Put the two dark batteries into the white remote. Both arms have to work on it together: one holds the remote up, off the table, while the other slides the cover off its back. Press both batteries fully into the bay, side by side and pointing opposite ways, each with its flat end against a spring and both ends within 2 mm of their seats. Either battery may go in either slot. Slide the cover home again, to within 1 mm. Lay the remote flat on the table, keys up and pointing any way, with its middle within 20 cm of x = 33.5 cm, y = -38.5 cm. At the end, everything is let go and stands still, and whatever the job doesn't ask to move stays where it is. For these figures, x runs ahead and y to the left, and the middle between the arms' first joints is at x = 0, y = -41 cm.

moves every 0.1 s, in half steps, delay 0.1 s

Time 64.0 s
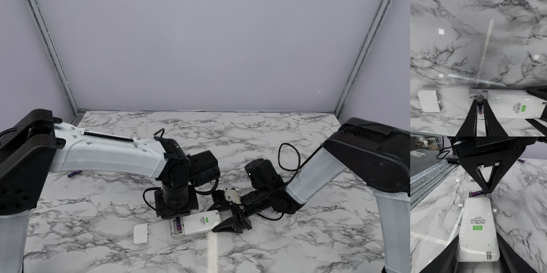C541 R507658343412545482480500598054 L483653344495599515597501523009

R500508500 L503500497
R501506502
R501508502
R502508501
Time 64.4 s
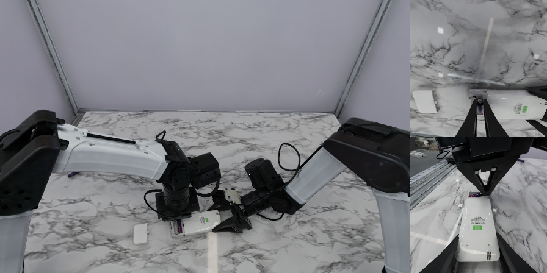C541 R507658343412545482480500598054 L483654343496599515597501523009

R500508500 L500498500500500500514
R500506500 L500500500500500500511
R500506500 L500500500500500500508
R500506500
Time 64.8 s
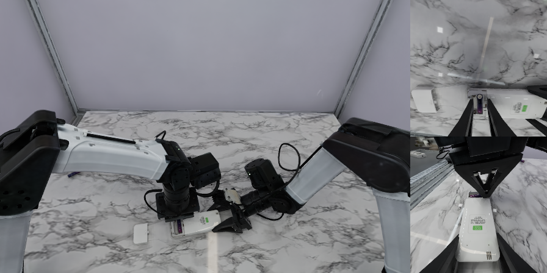C541 R507658343412545482480500598054 L483654343496599514597500523020

R500506500 L499498504488500499500
R501506502 L499496504474500495500
R501506502 L498492506461500491500
R501506502 L497488512455500491500
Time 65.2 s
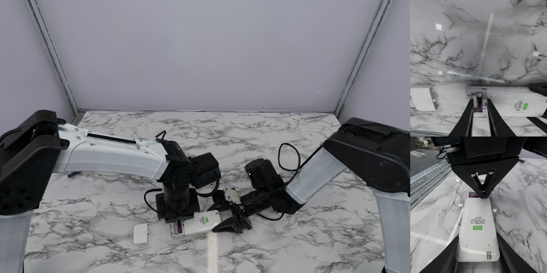C541 R507658343412545482480500598054 L484655342498600509597500523020

R502506501 L497484512451502490500
R501506502 L496484501449504489500
R501506502 L496488493460506493500
R500506500 L495488488474506495500
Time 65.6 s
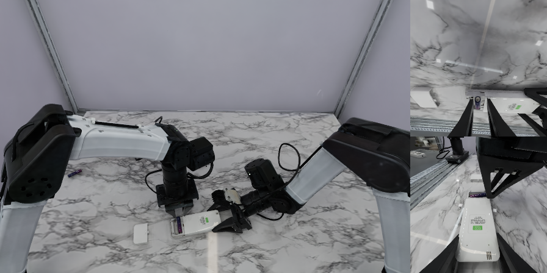C541 R507658343412545482480500598054 L484654345503599489597500526020

R502506501 L497488491484506497500
R501506502 L499488496490504497500
R501506502 L500488500494504498500
R501506502 L501488504
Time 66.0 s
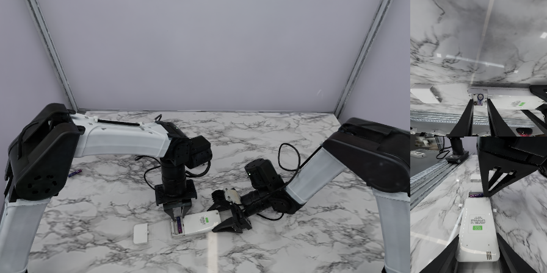C541 R507658343412545482480500598054 L483654343503598481597501524020

R501506502 L500490506
R501506502 L498496506
R501506502 L495500503
R501506502 L496502501
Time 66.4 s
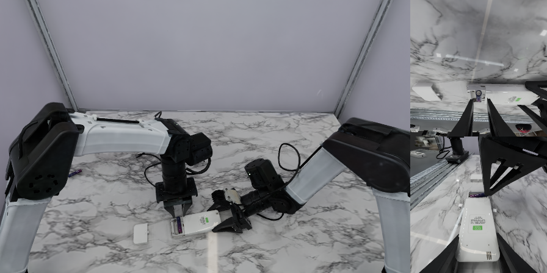C541 R507658343412545482480500598054 L483652344504598480597501523020

R501506502
R501506502
R501506502
R501506504 L502500501500500500495
R501506502 L502500501502502501495
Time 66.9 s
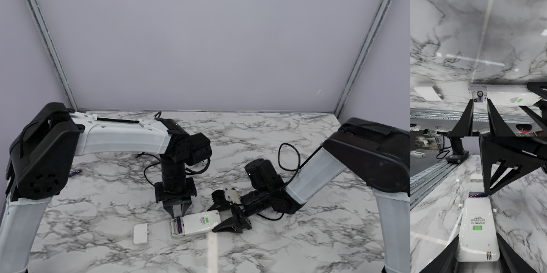C541 R507658343412545482480500598054 L483652344503598479597501523019

R501506502 L502506499502502501491
R501506502 L502510499502502499492
R501506504 L504516495502502499494
R503506505 L502522492
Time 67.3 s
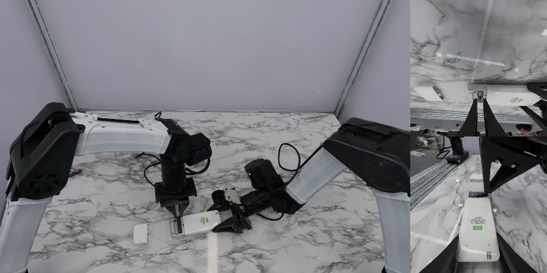C541 R507658343412545482480500598054 L483652344504598479597501523007

R501506502 L502524492
R501506502 L500524485
R501506502 L503522482
R501506502 L501522482
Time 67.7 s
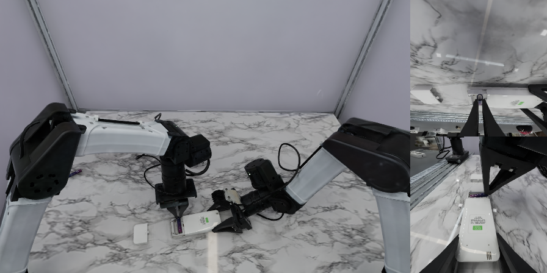C541 R507658343412545482480500598054 L483654344504598480597501523005

R501506502 L502520480
R501506502 L502520478
R501506502 L502518480
R501506502 L501514482
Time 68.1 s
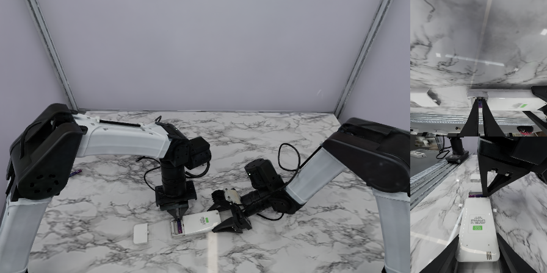C541 R507658343412545482480500598054 L483655343505598480597500522005

R501506502 L501510484
R501506504 L499508483
R501506502 L498508485
R501506502 L498508485
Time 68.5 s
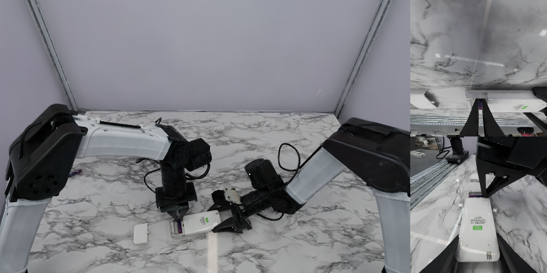C541 R507658343412545482480500598054 L483656343505598481597499523005

R501506502 L498506485
R501506504 L498506485
R501506502 L496512486
R501506502 L493516490
R501506502 L493516490
R501506502 L493516490
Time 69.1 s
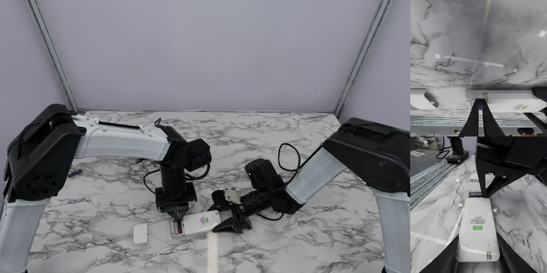C541 R507658343412545482480500598054 L483656343505598482597499523005

R501506504 L496502493
R501506504 L499490498
R501506504 L497474503
R501506502 L497458510
R501506502 L497460510
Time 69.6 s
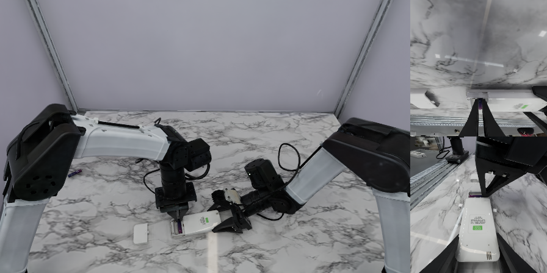C541 R507658343412545482480500598054 L483655343505598481597500523005

R501506502 L500470508
R501506502 L495484503
R501506502 L495488503
R501506502 L498490506
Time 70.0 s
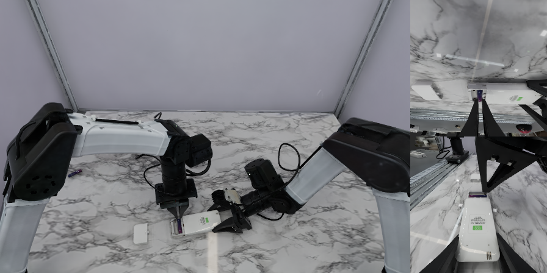C541 R507658343412545482480500598054 L483652343504598481597501523005

R501506504 L500490508
R501506502 L502490509
R501506504 L502492509
R501506504 L498498506
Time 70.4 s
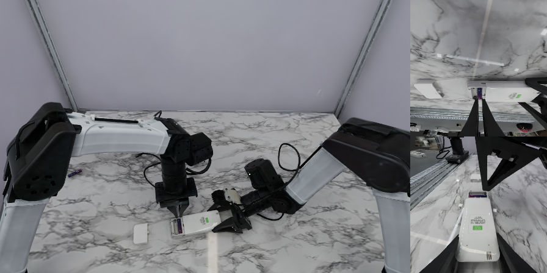C541 R507658343412545482480500598054 L484651343504598481598500522005

R501506504 L497502503
R501506502 L497504503
R501506502 L498504501
R501506502
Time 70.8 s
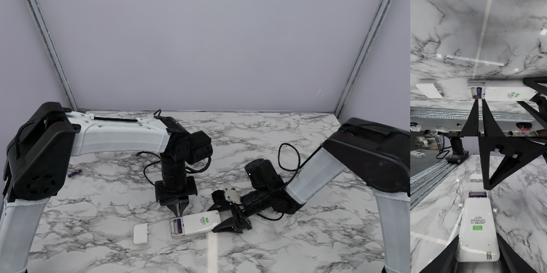C541 R507658343412545482480500598054 L484650344504598481598500522005

R501506502
R501506502
R501502502 L486484519501506498528
R501498504 L472466538502512494528
R501496502 L462452551502516492517
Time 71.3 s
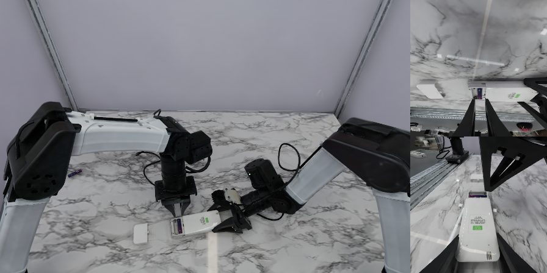C541 R507658343412545482480500598054 L483650344504598480598500521023

R501496504 L452454563505522489500
R501496502 L446460561508526488500
R501496502 L441466560510532486500
R501496502 L458468544510526488500
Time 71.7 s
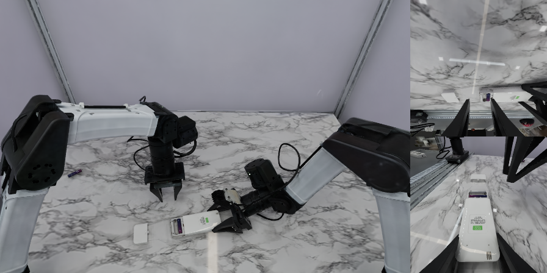C541 R507658343412545482480500598054 L475647355506598480599497514032

R501496504 L454466543512528487500
R501496504 L450466544514530487500
R501496502 L439464553517532486500
R501496502 L446468542514526487500
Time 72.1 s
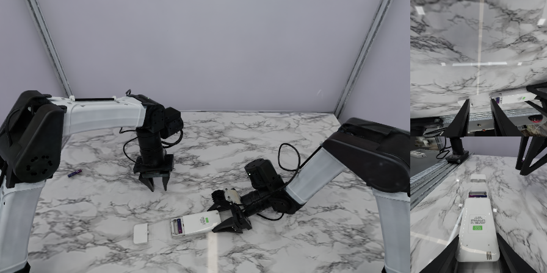C541 R507658343412545482480500598054 L467647363508598481600492504032

R501496502 L443472539515528490500
R501496502 L440476534515530490500
R501496502 L432478540518532489500
R501496504 L443476537517526491500
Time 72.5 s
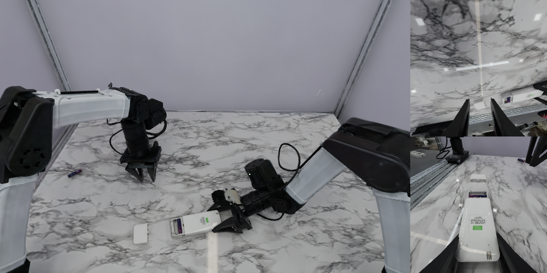C541 R507658343412545482480500598054 L458645370511598483599488493032

R501496504 L443476539519528491500
R501496504 L441478539521530492500
R501496502 L429478542524534490500
R501496502 L439478536521526492500
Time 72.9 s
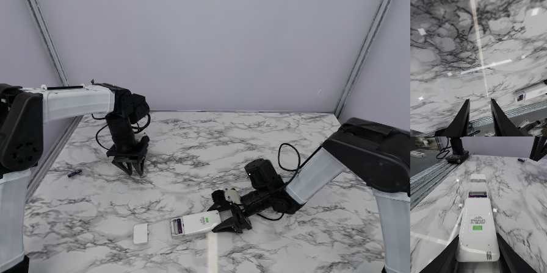C541 R507658343412545482480500598054 L447645375513598485597484483032

R501496502 L435476535523528494500
R501496502 L437478531524530495500
R501496502 L426478532524534495500
R501496502 L437478529524526497500
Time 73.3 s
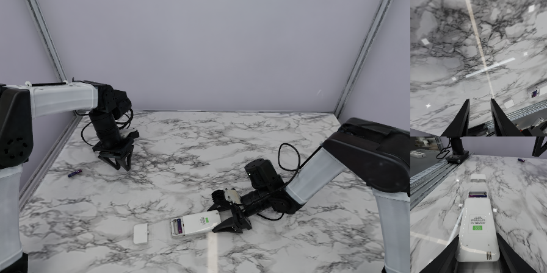C541 R507658343412545482480500598054 L437645380515598488594482472032

R501496504 L433478530523526499500
R501496504 L433480524525530499500
R501496502 L420480524525534499500
R501496502 L431480521523526500500
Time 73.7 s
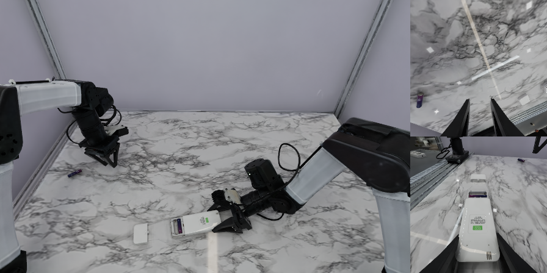C541 R507658343412545482480500598054 L426645383517598491590481461032

R501496502 L429480521525528501500
R501496502 L431482515524530503500
R501496502 L419482514526534504500
R501496502 L431480515524526505500
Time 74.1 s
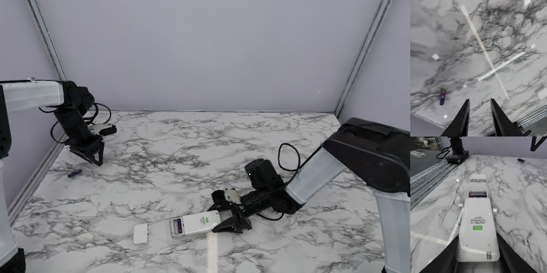C541 R507658343412545482480500598054 L414645385517598495585483451032

R501496504 L428482512524528505500
R501496502 L429482508523530507500
R501496502 L424484505523532507500
R501496502 L428482504521526506500
